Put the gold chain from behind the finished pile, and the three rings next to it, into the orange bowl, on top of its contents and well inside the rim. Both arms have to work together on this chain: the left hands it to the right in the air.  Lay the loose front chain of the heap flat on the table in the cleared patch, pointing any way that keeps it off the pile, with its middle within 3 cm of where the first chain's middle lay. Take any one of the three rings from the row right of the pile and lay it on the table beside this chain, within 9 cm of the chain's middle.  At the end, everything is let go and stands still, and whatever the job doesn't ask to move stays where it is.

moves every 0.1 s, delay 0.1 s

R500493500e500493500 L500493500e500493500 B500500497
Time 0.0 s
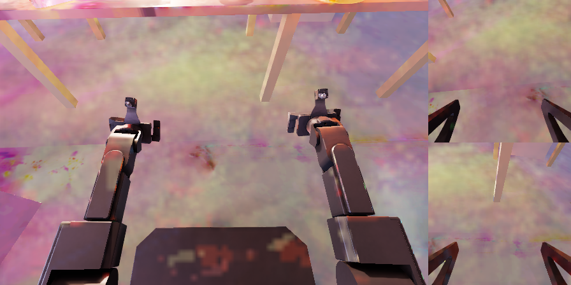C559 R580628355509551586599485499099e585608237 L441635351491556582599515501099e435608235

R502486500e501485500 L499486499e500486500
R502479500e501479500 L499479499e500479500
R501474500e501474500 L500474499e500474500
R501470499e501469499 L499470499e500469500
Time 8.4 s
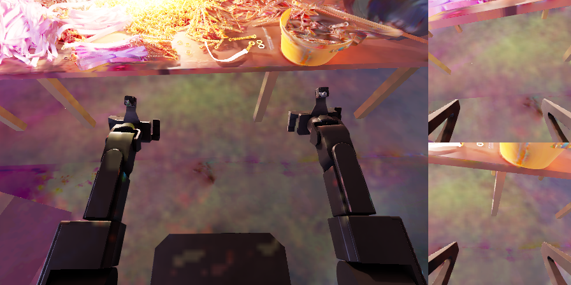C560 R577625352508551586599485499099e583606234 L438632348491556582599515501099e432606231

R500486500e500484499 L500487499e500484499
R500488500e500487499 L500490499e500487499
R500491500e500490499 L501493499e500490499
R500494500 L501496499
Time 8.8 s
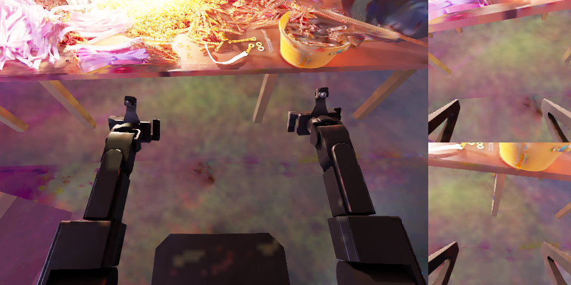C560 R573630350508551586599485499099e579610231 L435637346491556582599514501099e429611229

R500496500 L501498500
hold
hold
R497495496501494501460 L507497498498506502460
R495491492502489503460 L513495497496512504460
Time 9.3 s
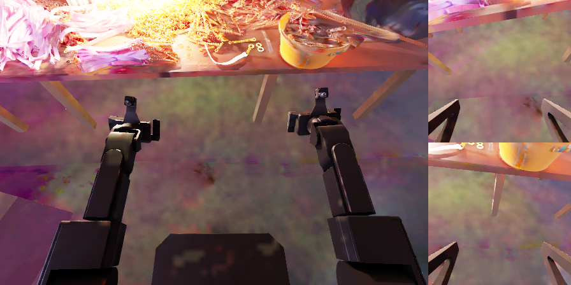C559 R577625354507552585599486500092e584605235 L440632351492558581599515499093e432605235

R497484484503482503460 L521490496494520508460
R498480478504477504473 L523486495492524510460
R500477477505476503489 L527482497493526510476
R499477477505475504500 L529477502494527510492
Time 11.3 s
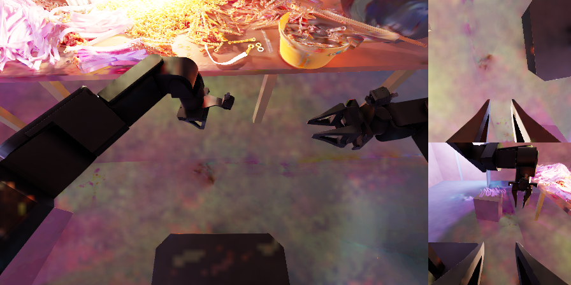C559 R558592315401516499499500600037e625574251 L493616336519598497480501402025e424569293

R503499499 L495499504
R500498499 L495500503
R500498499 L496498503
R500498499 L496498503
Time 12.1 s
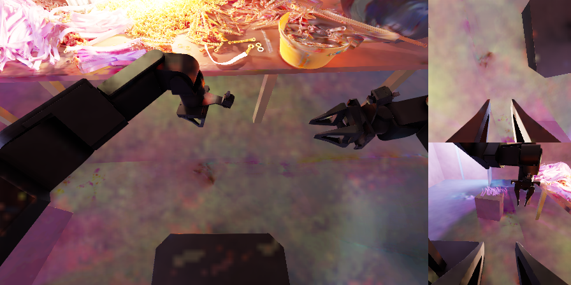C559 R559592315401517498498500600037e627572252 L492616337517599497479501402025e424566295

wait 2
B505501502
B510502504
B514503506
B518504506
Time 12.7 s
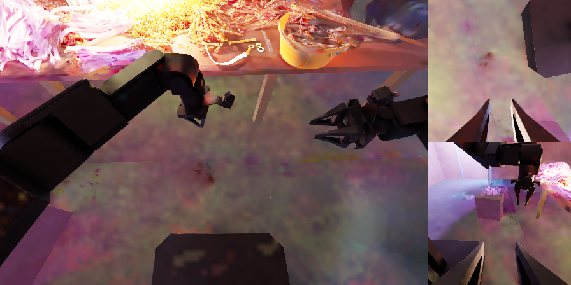C559 R559592315401517498498500600037e627572252 L492616337517599497480501402025e424566296

B520505506
B520506506
B520506506
B520507506
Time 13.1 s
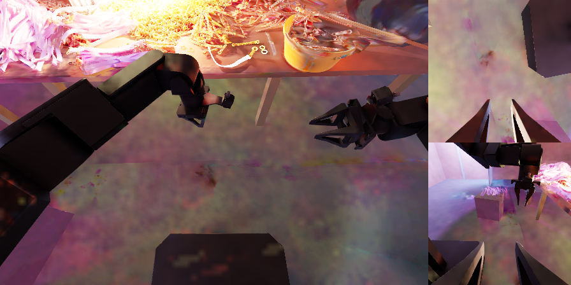C560 R558592314402517497497500600037e627571251 L491616335517599497481501402025e423566293

B520507506
B520507506
B520506506
B520506507
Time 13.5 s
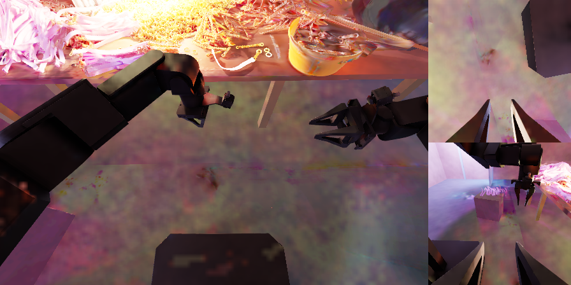C560 R556594313402517497497500600037e624573250 L489618334517599497481501402025e421568292

B520506507
B520506506
B520506506
B520506506
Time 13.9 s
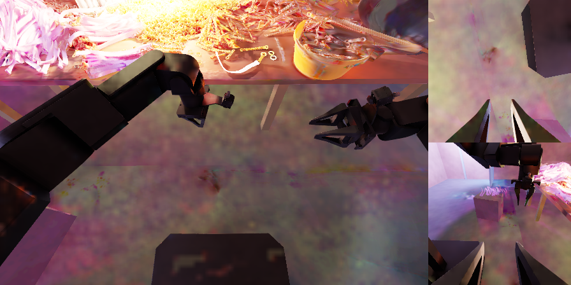C559 R558594314401517497497500600037e627573251 L492618335517599497480501402025e424568293

B520506506
B520506506
B520506506
B520506506
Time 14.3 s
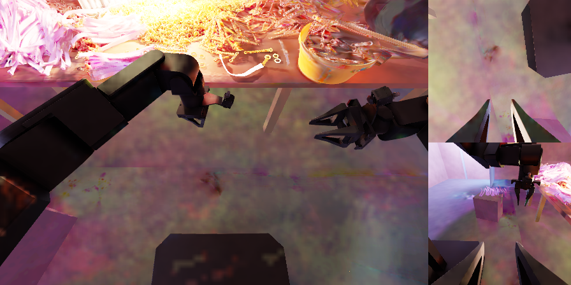C560 R556595312401517497497500600037e624574249 L489619333517599497480501402025e421569292

B520507507
B520507507
B520507506
B520506506
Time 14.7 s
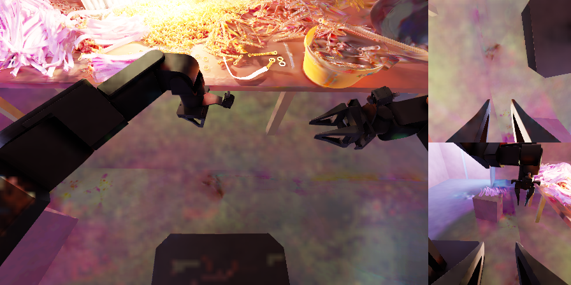C560 R559590311402517497497500600037e627569248 L492614333517599497480501402025e424564290

B520506506
B520506506
B520506506
B520506506
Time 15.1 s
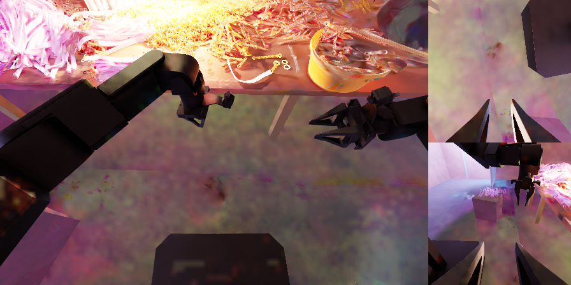C560 R557593314402517496496500600037e627573252 L491617335517599497481501402025e423567292

B520506506
B520506507
B520506507
B520506506
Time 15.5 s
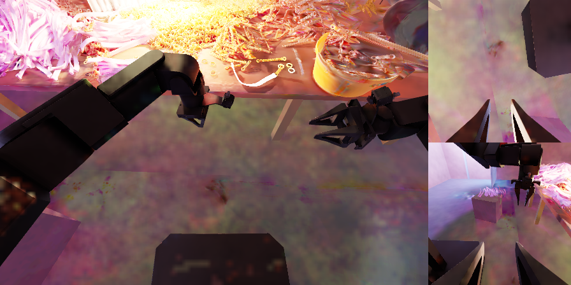C560 R556593312402517497496500600037e625572249 L490617333517599497481501402025e422567290

B520506506
B520506506
B520506506
B520506506
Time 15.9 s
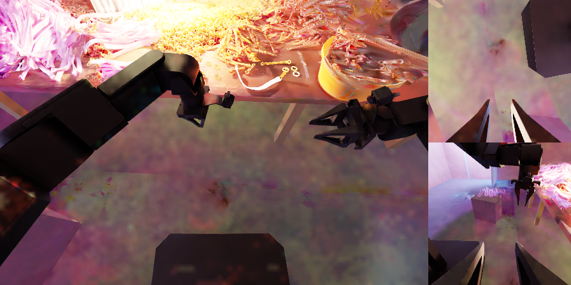C560 R556595313402517496496500600037e625574251 L489619334517599497481501402025e421569291

B520506506
B520506506
B520507506
B520507507
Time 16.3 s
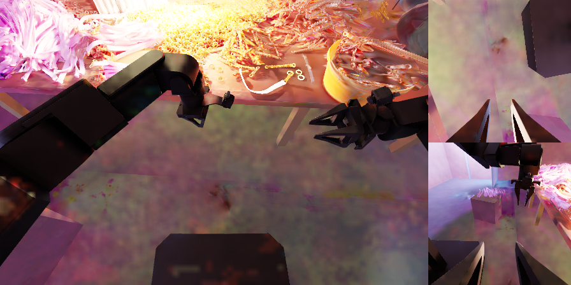C560 R559591309401517497497500600037e628570246 L493615331517599497480501402025e424565289

B520507507
B520506507
B520506506
B520506506
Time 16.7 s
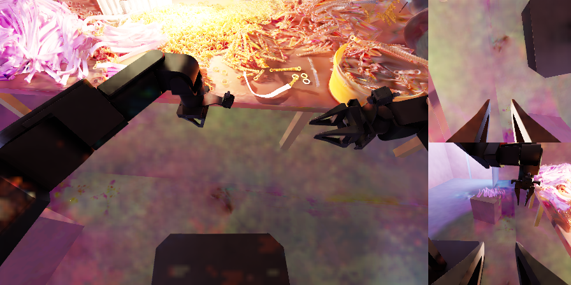C559 R558591315402517497497500600037e626571253 L491615336517599497481501402025e423565294

B520506506
B520506506
B520506506
B520506506
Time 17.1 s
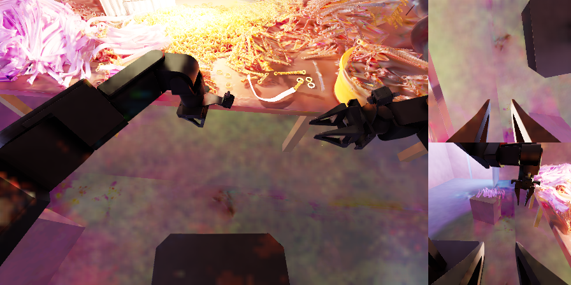C560 R557593315401517497497500600037e625572252 L490617336517599497480501402025e422567294

B520506506
B520506506
B521506506
B521506506
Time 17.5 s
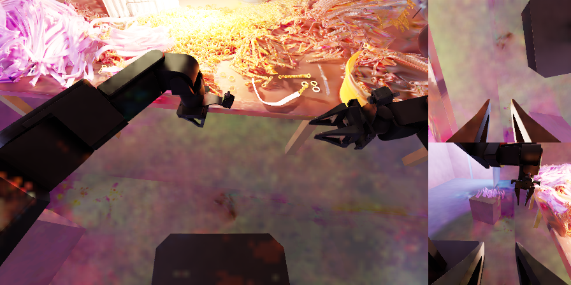C560 R554593313402517497497500600037e623572251 L488617334517599497481501402025e420567292

B521506507
B520506507
B520506507
B520506506
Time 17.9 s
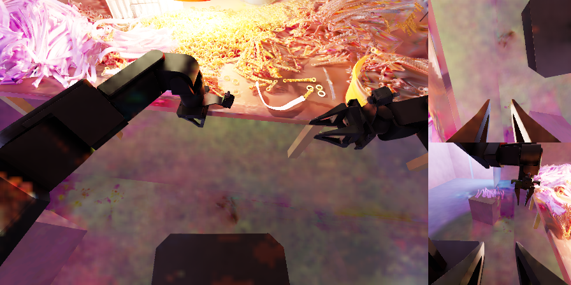C559 R556594311401517498498500600037e624574248 L489618333517599497480501402025e421568291

B520506506
B520506506
B520506506
B520506506
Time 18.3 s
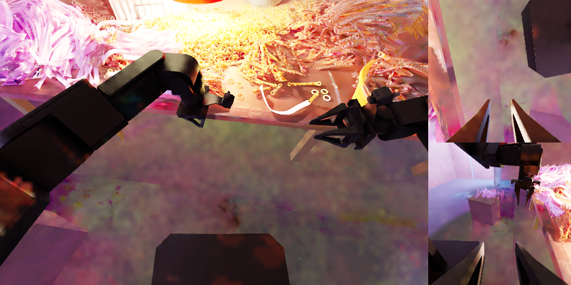C560 R552593310401517497497500600037e621572247 L486616332517599497480501402025e418567290

B520506506
B520506506
B520506506
B520506506
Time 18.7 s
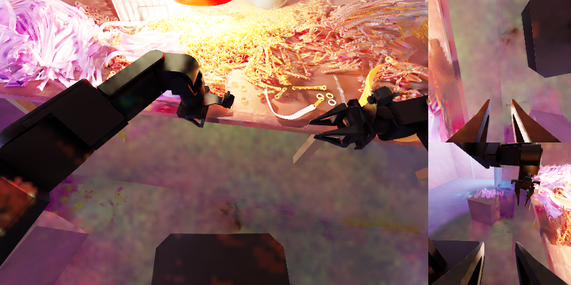C559 R559592316402517497497500600037e628571253 L492616337517599497481501402025e424566295

B520506507
B521506507
B521506507
B521506506
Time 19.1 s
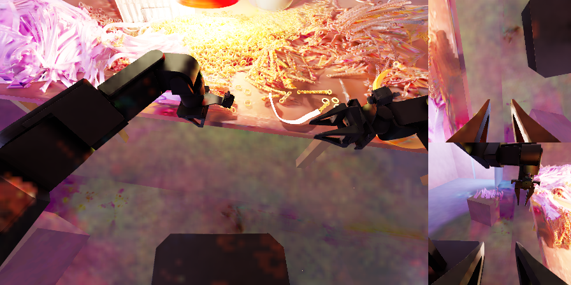C560 R554588315402517497497500600037e623567253 L488612337517599497480501402025e420562295

B520506506
B520506506
B520506506
B520506506
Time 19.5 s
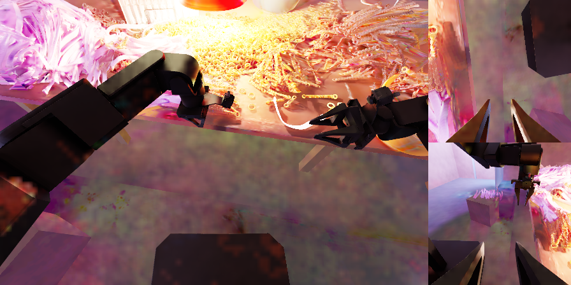C560 R556595313402517497497500600037e624574251 L489619335517599497480501402025e421569293

B520506506
B520506506
B520506506
B520506506
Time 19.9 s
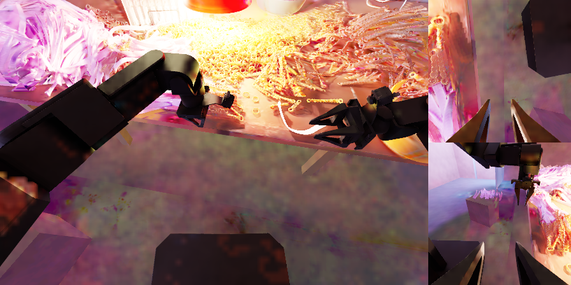C559 R555592315401517498498500600037e623571251 L488616336517599497480501402025e420566295

B520506506
B521506507
B521506507
B521506507
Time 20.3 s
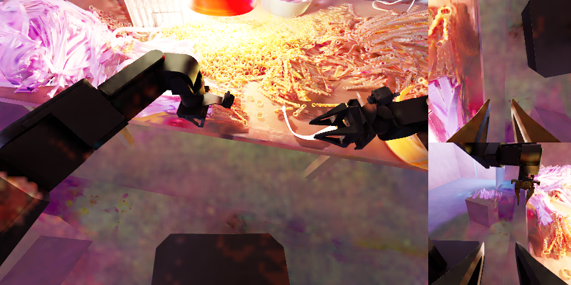C560 R555594313402517497497500600037e624574250 L488618334517599497481501402025e420568292

B521506506
B520506506
B520506506
B520506506
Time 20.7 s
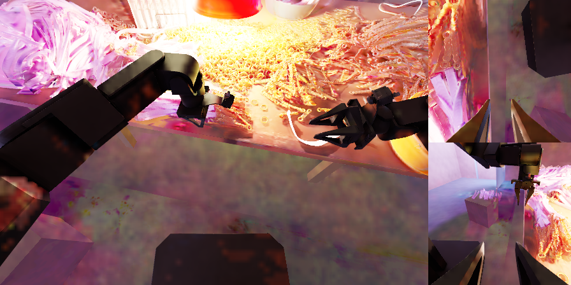C560 R556595314402517497496500600037e625574251 L489618334517599497481501402025e421569292

B520506506
B520506506
B520506506
B520506506
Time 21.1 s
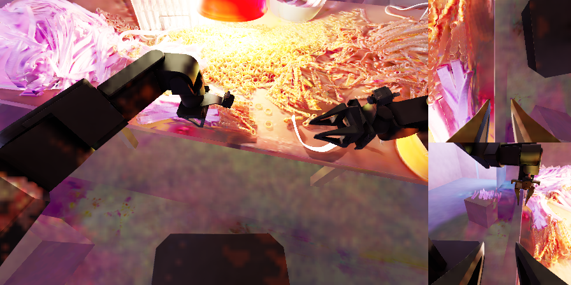C560 R558589309401517498498500600037e626568245 L492613331517599497480501402025e423563289

B520506506
B520506506
B521506506
B521506507
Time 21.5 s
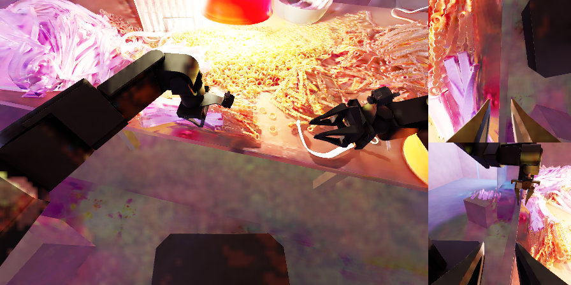C559 R559593315401517498498500600037e627572251 L493617337517599497479501402025e424567295

B521506507
B521506506
B520506506
B520506506
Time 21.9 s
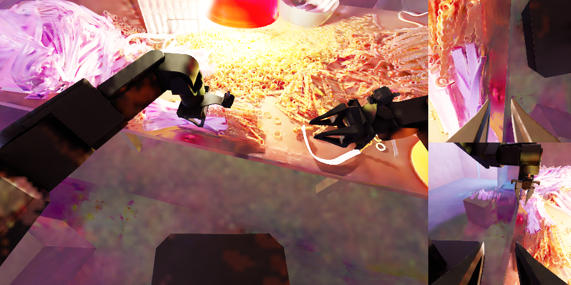C560 R556592314401517498498500600037e624571251 L489616336517599497480501402025e421566294

B520506506
B520506506
B520506506
B520506507
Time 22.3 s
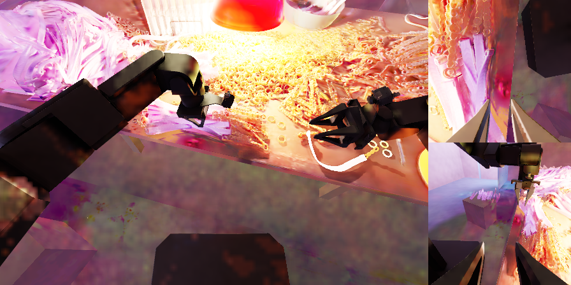C560 R558592312401517497497500600037e626571249 L491615333517599497480501402025e423566291

B520505507
B520505506
B521505506
B521506506
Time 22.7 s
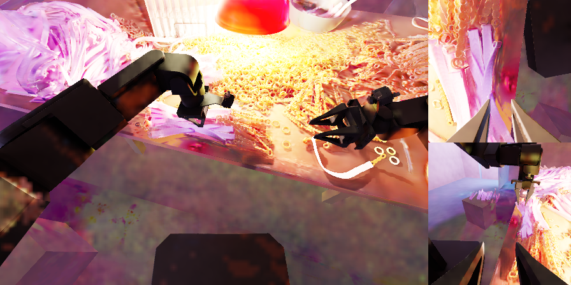C560 R557592311402517497497500600037e625571248 L490615332517599497480501402025e422565290

B521506506
B521506506
B520506506
B520506506
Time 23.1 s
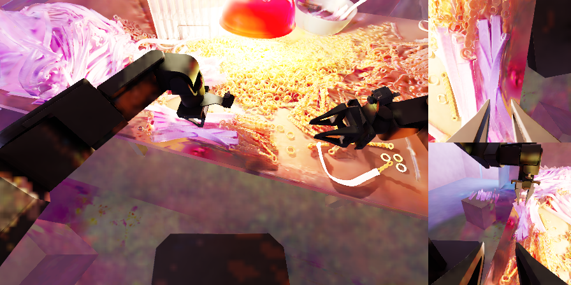C560 R556593313401517497497500600037e625572250 L490617334517599497480501402025e422567292

B520506507
B520506507
B520506507
B521506506
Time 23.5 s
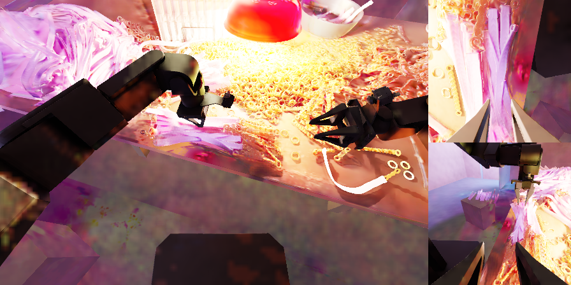C559 R557593313402517497497500600037e626572250 L490617334517599497481501402025e422567291

B521506506
B521506506
B521506506
B520505506
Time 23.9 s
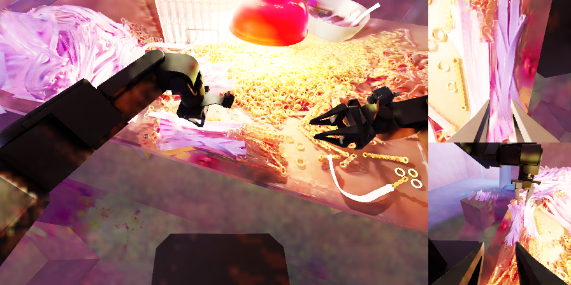C560 R558594314401517498498500600037e626573251 L491617336517599497480501402025e423568295

B520505506
B520505506
B520506506
B520506506
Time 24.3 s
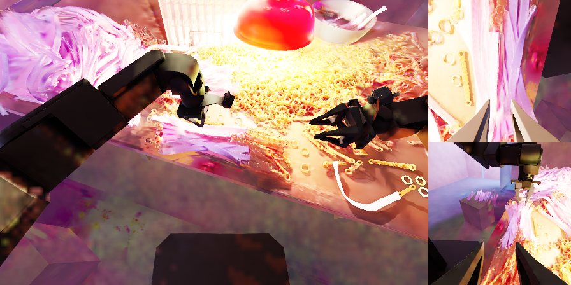C559 R554593314401517497497500600037e623572251 L488617335517599497480501402025e419567293

B521506506
B521506506
B521506506
B521506507
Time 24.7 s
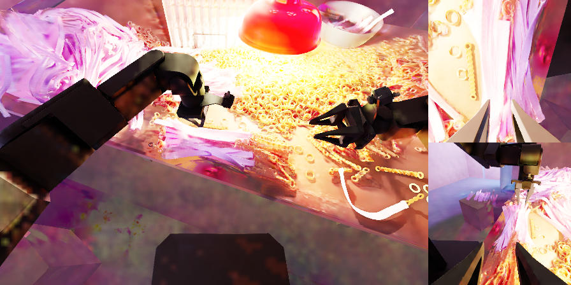C560 R562590314402517497497500600037e631569252 L495614336517599497481501402025e427564293

B520506507
B520506507
B520506506
B520505506
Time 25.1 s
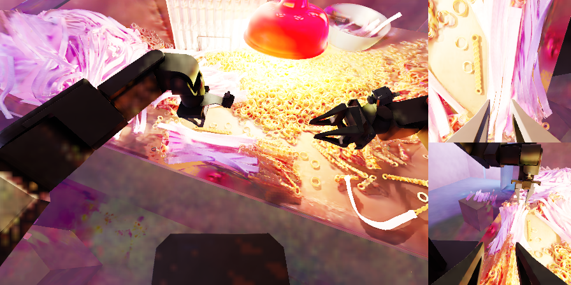C560 R555593315402517496496500600037e624573253 L488617336517599497481501402025e421567294

B521505506
B516504504
B511503503
B506502501
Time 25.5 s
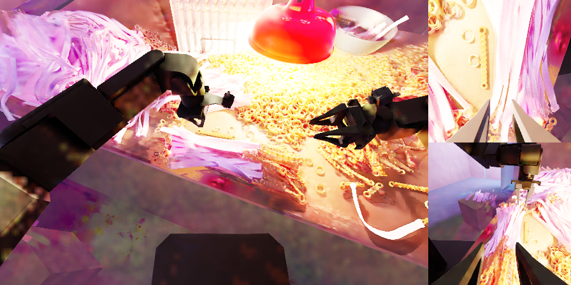C561 R558592312402517496496500600037e627571250 L491616333517599497481501402025e423566290

hold
hold
hold
L501513507
L503526513
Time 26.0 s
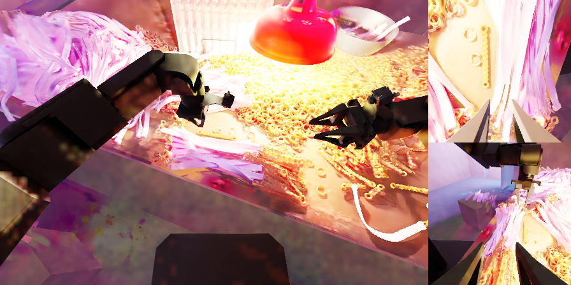C559 R558592313402517497497500600037e627571250 L491616334517599498480501402025e424566292

L506538517498500499500
L508543518e528498512
L505537511496498499500e522495511
L497527508498499503500
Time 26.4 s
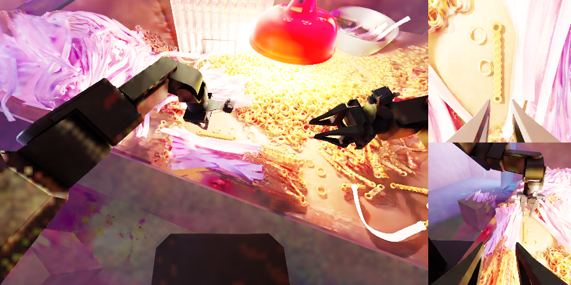C559 R558592313402517497497500600037e627571250 L494630341520598498479502402025e431567294

L498514504
L501505499
L502500499
L503500499
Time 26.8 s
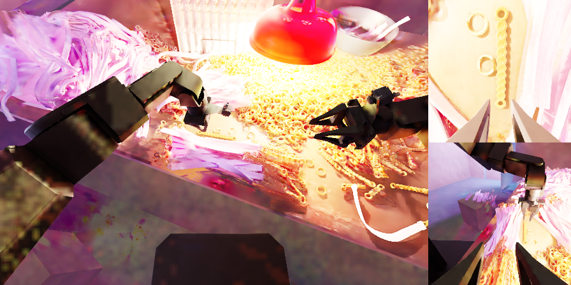C559 R558592313402517497497500600037e627571250 L493635343518598497480501402025e434566295

L503500499
L503500499
L502500499
hold
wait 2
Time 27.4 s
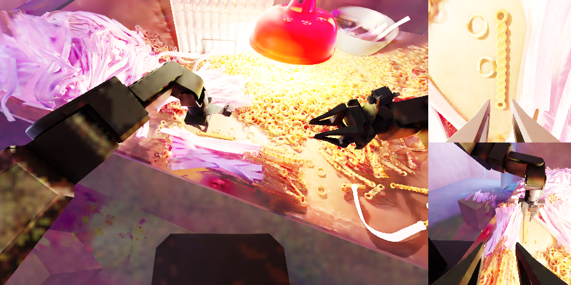C559 R558592313402517497497500600037e627571250 L493635342518598497480501402025e435566296

L501506499
L502511498
L500511498
L499511498
L498511498
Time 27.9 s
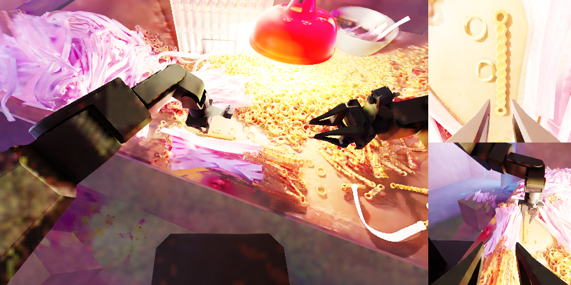C559 R558592313402517497497500600037e627571250 L494638342519598497479501402025e436566296

L498511497
L499507498
L499508497
L499510497
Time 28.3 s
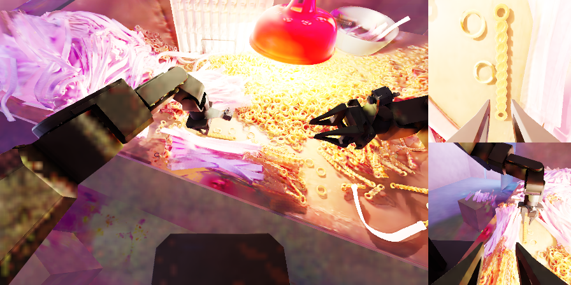C559 R558592313402517497497500600037e627571250 L494640342518598497479501402025e437566296

L498511497
L498510497
L498507497
L499504497
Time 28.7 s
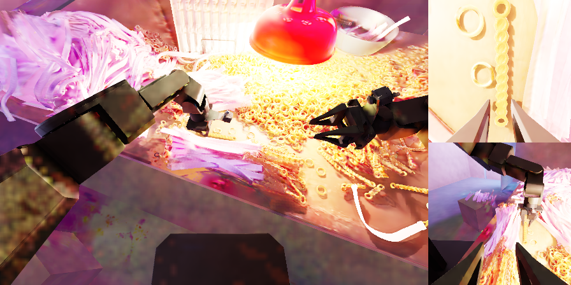C559 R558592313402517497497500600037e627571250 L494643342518598497479501402025e438566296

L499503497
L500503497
L500503497
L500503497
L500503497
L499502498
L499502498
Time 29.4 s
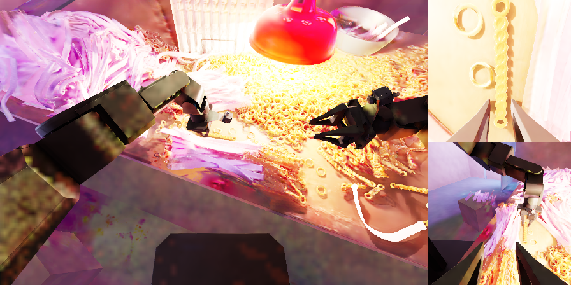C559 R558592313402517497497500600037e627571250 L494643342518598497479501402025e438566296

L499502498
L499502498
L499502498
L499502498
L499502498
L499502498
L500502498
L500502498
L499500498
L499499498
Re505491502 L500499498499501500474
Re505491502 L500499499499500500474
R502501498500499497500 L500499501500499500487
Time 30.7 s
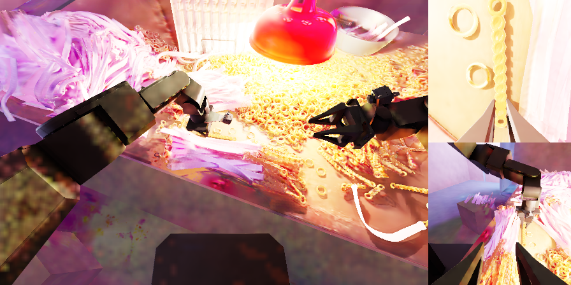C559 R558592313401515497497500600037e627570250 L494643341517598496478500402013e438567296

R501497501 L499499501500499500487
R500497501 L499499501500499499487
R500498501 L498489506
L496479511
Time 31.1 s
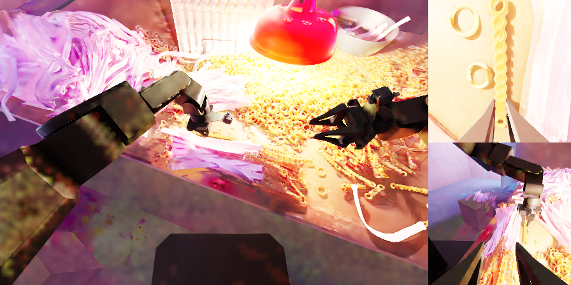C559 R558592313402517497497500600037e628569250 L494643342517598497478501402013e438567296

R485494504500500503500 L498464511
R470488507499501507500e501489516 L500451511
R456484508499499509500e496492522 L504456508503500494490
R453485505499498509500 L506465504503500490490
